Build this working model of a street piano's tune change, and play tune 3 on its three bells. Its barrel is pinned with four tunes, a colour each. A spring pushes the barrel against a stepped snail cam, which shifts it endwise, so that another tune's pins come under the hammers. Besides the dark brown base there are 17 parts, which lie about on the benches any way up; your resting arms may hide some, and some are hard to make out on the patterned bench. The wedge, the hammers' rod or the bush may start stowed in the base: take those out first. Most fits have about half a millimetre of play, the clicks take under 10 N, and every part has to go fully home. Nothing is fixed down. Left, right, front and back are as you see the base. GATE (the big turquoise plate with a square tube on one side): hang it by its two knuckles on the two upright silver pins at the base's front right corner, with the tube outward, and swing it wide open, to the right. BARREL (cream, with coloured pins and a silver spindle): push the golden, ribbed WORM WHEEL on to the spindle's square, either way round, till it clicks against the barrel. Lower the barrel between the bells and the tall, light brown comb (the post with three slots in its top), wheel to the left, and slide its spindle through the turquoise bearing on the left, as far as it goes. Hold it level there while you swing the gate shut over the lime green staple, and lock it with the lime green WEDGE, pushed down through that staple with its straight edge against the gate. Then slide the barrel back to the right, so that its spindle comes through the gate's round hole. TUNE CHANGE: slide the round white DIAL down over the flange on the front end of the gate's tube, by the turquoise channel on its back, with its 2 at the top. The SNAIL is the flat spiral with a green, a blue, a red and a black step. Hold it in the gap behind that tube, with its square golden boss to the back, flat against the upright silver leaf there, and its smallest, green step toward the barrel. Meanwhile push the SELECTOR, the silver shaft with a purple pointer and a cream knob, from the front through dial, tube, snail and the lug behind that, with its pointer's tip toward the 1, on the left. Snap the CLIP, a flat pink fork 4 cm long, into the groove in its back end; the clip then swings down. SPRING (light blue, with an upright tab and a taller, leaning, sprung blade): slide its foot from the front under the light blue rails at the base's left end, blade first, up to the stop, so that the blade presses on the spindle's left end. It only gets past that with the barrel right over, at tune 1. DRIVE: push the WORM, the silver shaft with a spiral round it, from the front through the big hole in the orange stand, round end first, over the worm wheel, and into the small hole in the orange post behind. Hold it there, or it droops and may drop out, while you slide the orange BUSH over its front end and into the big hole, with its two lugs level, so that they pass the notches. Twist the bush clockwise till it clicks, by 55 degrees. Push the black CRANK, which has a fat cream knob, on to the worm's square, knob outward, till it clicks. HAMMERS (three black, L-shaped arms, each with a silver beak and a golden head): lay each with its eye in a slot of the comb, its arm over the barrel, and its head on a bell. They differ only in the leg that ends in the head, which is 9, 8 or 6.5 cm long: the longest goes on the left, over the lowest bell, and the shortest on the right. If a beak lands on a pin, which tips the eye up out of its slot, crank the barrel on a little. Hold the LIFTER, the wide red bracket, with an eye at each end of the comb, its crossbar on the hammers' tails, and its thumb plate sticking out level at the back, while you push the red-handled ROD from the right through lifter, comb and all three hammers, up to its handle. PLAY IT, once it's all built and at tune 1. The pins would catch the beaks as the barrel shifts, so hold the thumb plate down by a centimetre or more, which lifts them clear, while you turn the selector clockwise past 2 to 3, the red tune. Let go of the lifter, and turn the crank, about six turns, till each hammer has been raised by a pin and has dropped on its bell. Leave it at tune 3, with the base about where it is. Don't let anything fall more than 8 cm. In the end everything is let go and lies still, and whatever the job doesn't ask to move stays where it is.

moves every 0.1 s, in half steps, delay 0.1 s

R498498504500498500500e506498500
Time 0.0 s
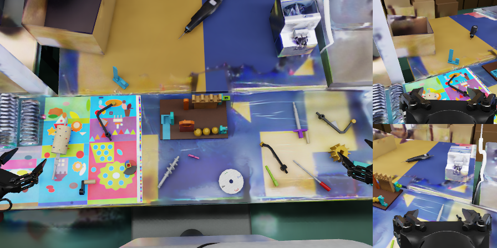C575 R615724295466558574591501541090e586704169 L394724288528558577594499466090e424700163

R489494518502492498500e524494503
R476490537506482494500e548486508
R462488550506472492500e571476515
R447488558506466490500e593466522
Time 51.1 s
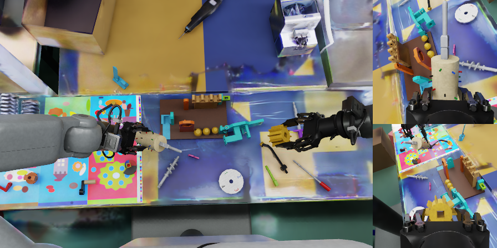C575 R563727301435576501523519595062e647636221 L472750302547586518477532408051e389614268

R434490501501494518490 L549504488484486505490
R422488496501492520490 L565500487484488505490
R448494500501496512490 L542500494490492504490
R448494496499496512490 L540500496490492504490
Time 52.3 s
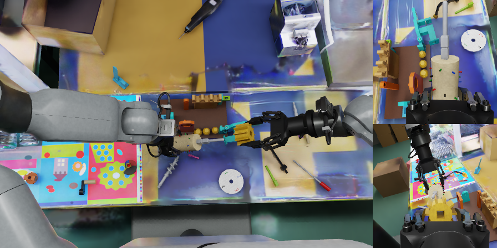C575 R538722301418557497511521597062e646638233 L497750298536593504499505400051e410616287

L514502501496496502490
L512502499e530484511
L510502500498498500490e535478514
L506502502498498502490
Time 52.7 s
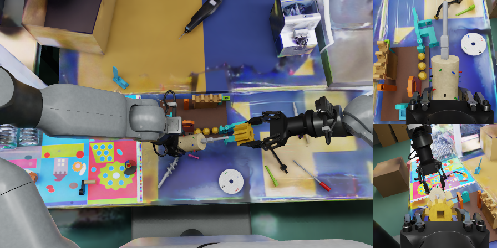C575 R538722301418557497511521597062e646638233 L500750298535594503501502400051e415615289

L506502502
L508500500498498502490
L506502500e520490507
Le516492505
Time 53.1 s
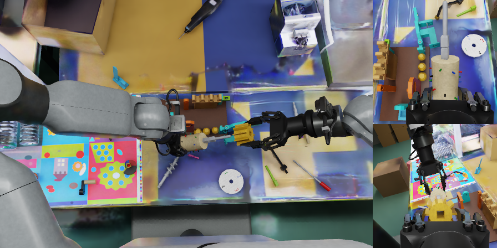C575 R538722300418557497511521597062e646638233 L501750298534594502503501400051e418613290

L496502504
L498500504
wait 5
R498496502496502500490
R494494502494504498490
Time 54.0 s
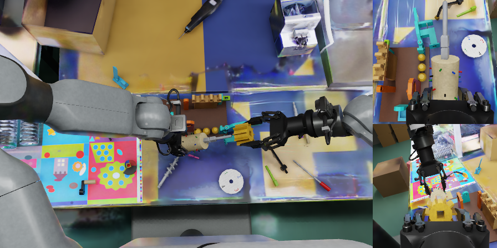C575 R538722301418557497512522597062e646638233 L501750298533594502503501400051e420613290

R496494502
R498496500
hold
hold
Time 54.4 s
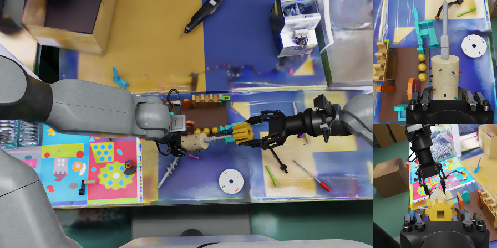C575 R537721301419558497513523596062e646638233 L501750298533594502503501400051e420613290

R496504500
R490506500
R486510497
R486512493
R486512493
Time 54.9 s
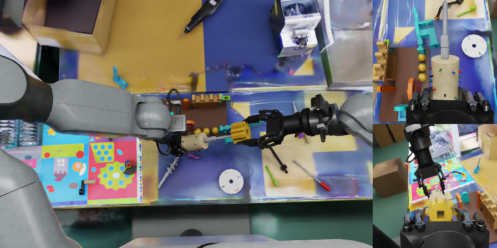C575 R535722302419558498513523596062e645638235 L501750298533594502503501400051e420613290

R486512495
R480516495
R474522493
R472522491
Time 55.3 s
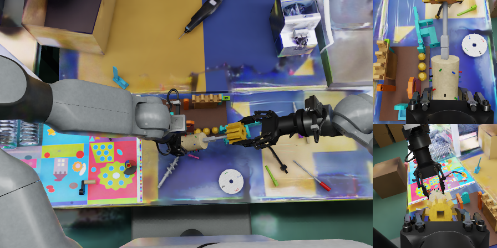C575 R532724302419558498514523596062e645639237 L501750298533594502503501400051e420613290

R474520491 L504498496
R478518493
R486512493
R490510494
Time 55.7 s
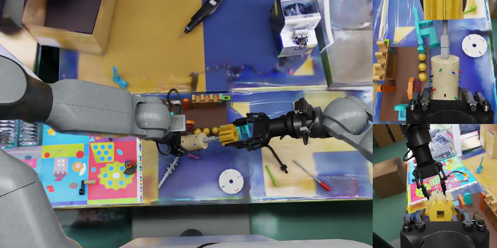C575 R528727301419558497513523596062e644640241 L501750298533594502503501400051e420612290

R490510496
R490510496
R490510496
R490510496
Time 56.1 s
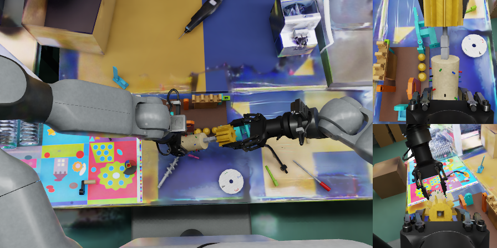C575 R526728301419558497513523596062e643640243 L501750298533594502503501400051e420612290

R492510496
R492510496
R496506496
R498504496
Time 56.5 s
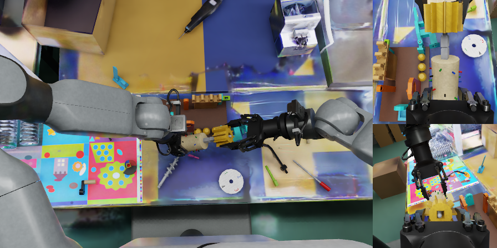C575 R524729301419558497513523596062e643641244 L501750298533594502503501400051e420612290

R500504496
R500504496
R500504496
R500504496
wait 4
R494504500
R488508499
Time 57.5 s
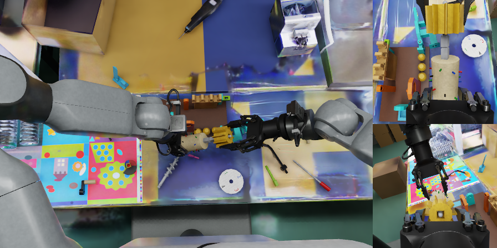C575 R524730300419558497513523596062e642641244 L501750298533594502503501400051e420613290

R484510497
R484512497498498502490
R484512499
R484512499
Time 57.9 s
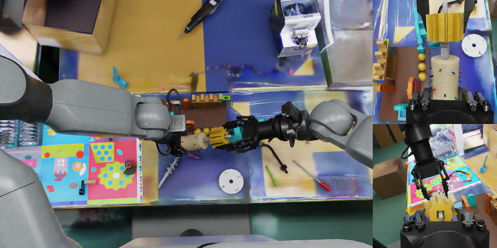C575 R521732300418557497513524596062e641642247 L501750298533594502503501400051e420613290

R486512499
R486512499
R486512499
R484512499
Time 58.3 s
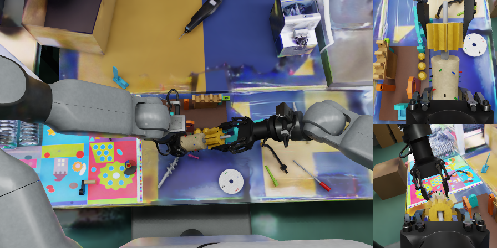C575 R518734300418557496512524596062e640643250 L500750298533595502503501400051e420613290

R488508499 L508498500
R490508498 L508498498
R490508498 L506498500
R490508498 L504498498
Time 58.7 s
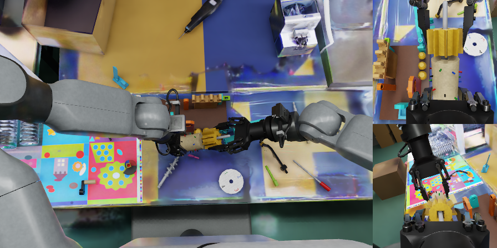C575 R516736300418557496513524596062e639644252 L501750298533594502503501400051e420613290

R490508500
R490508500
R490508498
R492506498
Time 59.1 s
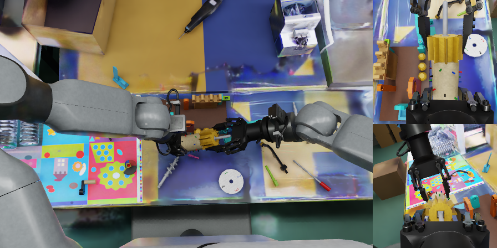C575 R514737300418557496512524596062e638644253 L501750298533594502503501400051e420613290

R494504498
R496502500 L504498500
R496502500 L506498500
R496502498 L506498500
R496502498 L506498498
R496502498 L506498498
R496502498 L506496498
L506496500
L506496500
L506496498
L506496498
L506496500
L506496500
R498500500 L506496498
R500500500 L506496500
R500502500500500500516 L506496500
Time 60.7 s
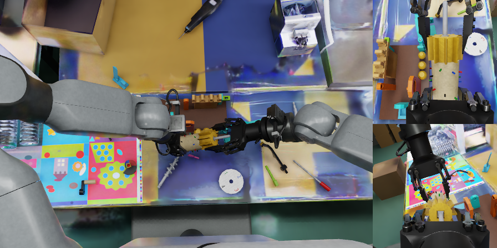C575 R514737300418557496513524596062e638645254 L500750298533595502503501400051e420613290

R500502500500500500516 L506496500
R500502500500500500514
L492504500
L492502500
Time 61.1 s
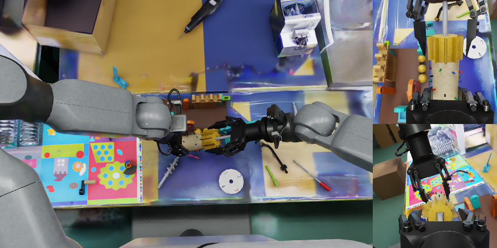C575 R514737300418557496513524596076e638645254 L502750298534594502503501400051e420613290

L492502500e506492500
L494502502e506494500
R514490501 L496504502
R528482501 L496504502
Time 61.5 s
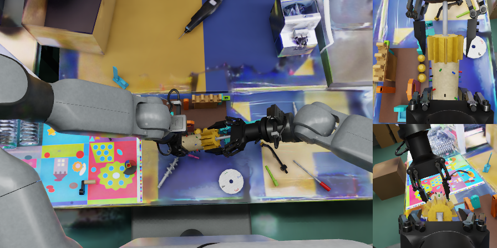C575 R514737300418557496512525596077e638644253 L502750298534594501503501400051e420612291

R550468508 L496502502
R562458509
R545466512 Le512490503
R522484511 L500470500e506466492
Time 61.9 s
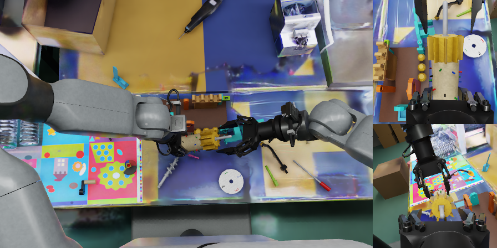C575 R522732299418557495512525596077e641642247 L501750298534594501503500400051e420611290

R506494504 L500440502
R502496504 L502442500
R502496504 L502442498
R502496504 L502440496e503442476
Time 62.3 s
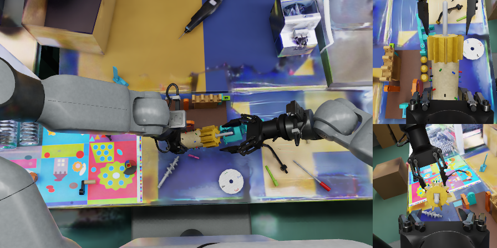C575 R524731300418557496512525596077e642641245 L501740298533594502503501400051e420603287

R502496502 L504442500e509440476
L500468498
L500476498
L500472496
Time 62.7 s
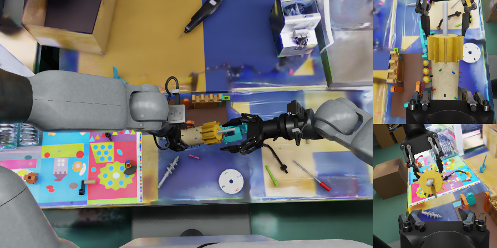C575 R524731300418557496513524596077e642641245 L501731298533594502503501400051e420595283

L500470498
L502476498e513468487
L502482498e517470489
L498486498
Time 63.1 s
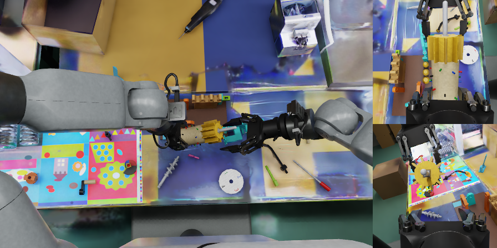C575 R524730300418557496513524596077e642641245 L501726298534594502503501400051e420590281

L500488496
L500488496
L500488498
L502488498
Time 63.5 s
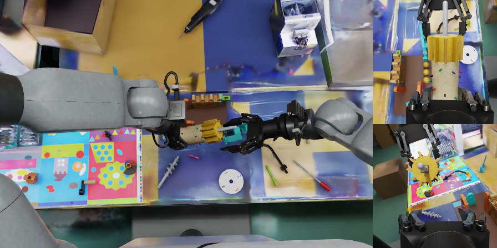C575 R524730300418557496513524596077e642641245 L501724298533594502503501400051e421588279

L502490498e510484492
L502494498e510486494
hold
hold
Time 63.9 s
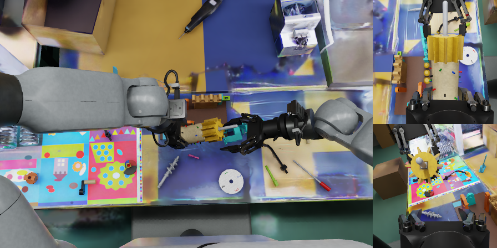C575 R524730300418557496513524596077e642641245 L501722299533594502503501400051e422586279

hold
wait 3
L502500502e498502500
L506500508506506496490e492508502
L513502519512514491490e482516503
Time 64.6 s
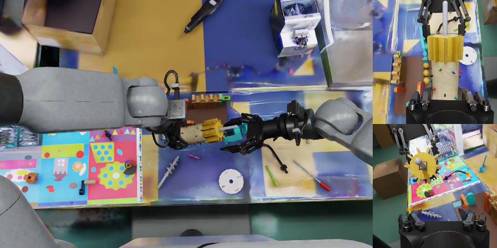C575 R524730300418557496513524596077e642641245 L501722299534594502502502400051e421586278

L521504521515520485490e474524505
L525504521519522481490e468532505
L529500523523526479490e462536502
L531498513521530479490e460540502
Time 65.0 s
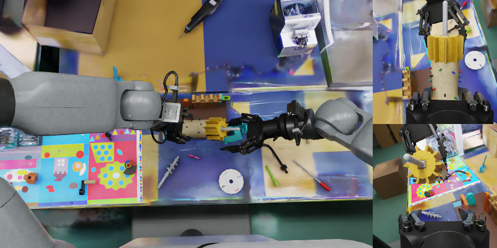C575 R524730300418557496513524596077e642641245 L506723304545589509487516402051e416591279

L532496507521530479490e460542500
L530496503523530479490e460542498
L526494493521530479490e462542496
L523494485517530481490e464538494
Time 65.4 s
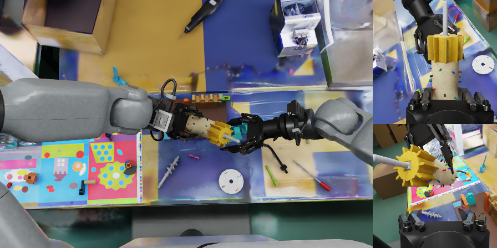C575 R524730300418557496513524596077e642641245 L512722305560579510468536412051e408599279

L517494483515526483490e468536495
L513496485513520487490e474530493
L509498486508516490490e480522495
L506498490504510492490e488514497
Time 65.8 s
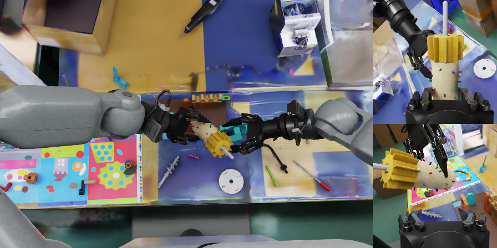C575 R524730300418557496513524596077e642641245 L515721302570571506458549424051e402605277

Le494506498
hold
hold
hold
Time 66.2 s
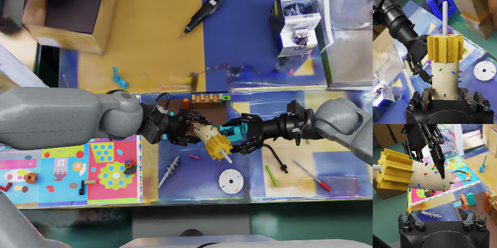C575 R524730300418557496513524596077e642641245 L515720301572569505457551425051e401607278

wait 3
R497492522510492500492 L500530500
R496482546520484499492 L500560500
R496482550518486499495 L498560496
R494482546518486499500 L500558498
R494484548522482497500 L502566500
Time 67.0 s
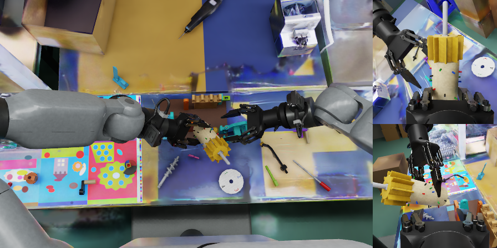C575 R524728307419558495504513599070e641641249 L515730301572569506457551426051e403613281

R494484544518484499500 L498558496
R494488542518486499500 L498558498
R494494544522484497500 L500566500
R492492538518486499500 L498560498
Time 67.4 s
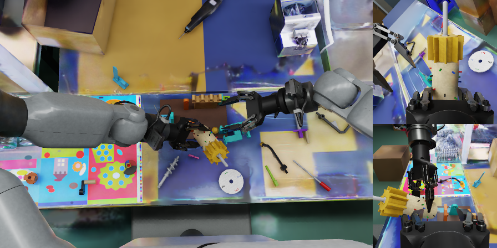C575 R524725316420560494492499600070e638640255 L515743301572569506457551426051e407621285

R492494538520482499500 L498528498
R494500540526478497500 L502504500
R492500538528478497500
R493498528528476497500
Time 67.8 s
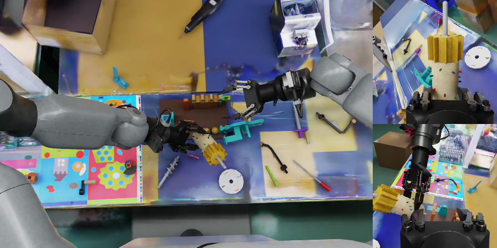C575 R523724323422562494478482596070e635640260 L515748301572569505457551425051e408625287

R493498514528476497500
R494498506528478497500
R494500492528478497500
R493498480528476499500
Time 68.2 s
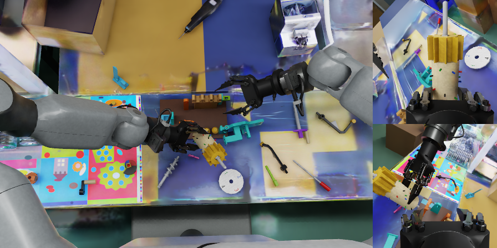C575 R522725326425566494462464585070e634640263 L515748301572569505457551425051e408625287

R496498466528476499500
R498500458526478497500
R498506446526478497500
R499512440528478499500
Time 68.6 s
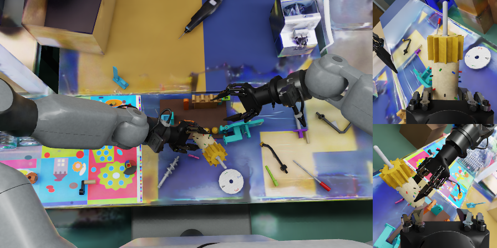C575 R522725319427568495447448567070e636639259 L515748301572569505457551425051e408625287

R501522434524478499500
R501528436518482499500
R500526448514486499500
R500522456510490498500
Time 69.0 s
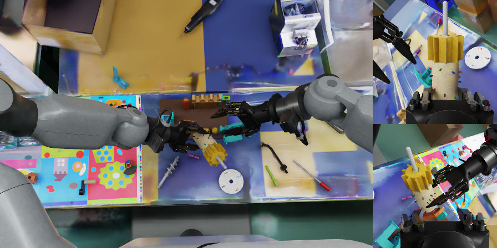C575 R522728308429570498438438548070e639640253 L515748301572569505457551425051e408625287

R500518464508492500500
R499516470506492500500
R501516474504494500500
R499512480504496500500
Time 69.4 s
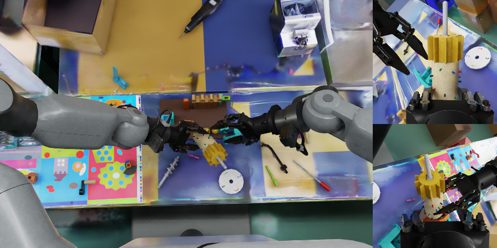C575 R522732302429571498435435539070e641640249 L515748301572569505457551425051e408625287

R499510482
R499508484502498500500
R501508486502496500500
R501508486502496500500
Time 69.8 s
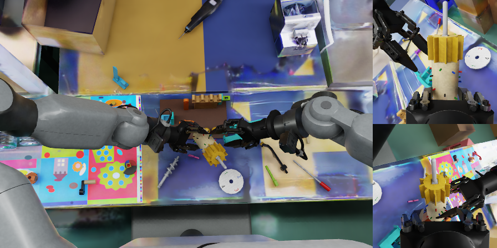C575 R521733300429571499434434536070e641641248 L515748301572569505457551425051e408625287

R501508488
R501508486500498500500
R500506492
R498504494
